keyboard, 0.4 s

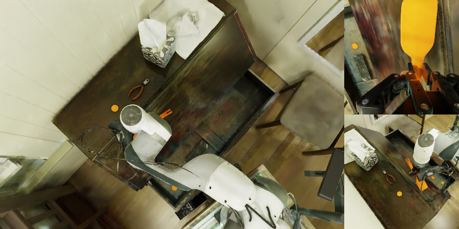R -136 1153 143, -1 100 1, -56 -1 83, 20. Camera 1576, 0 98 18, 100 0 0

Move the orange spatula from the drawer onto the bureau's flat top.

> a51 r28 s8 q1 x20
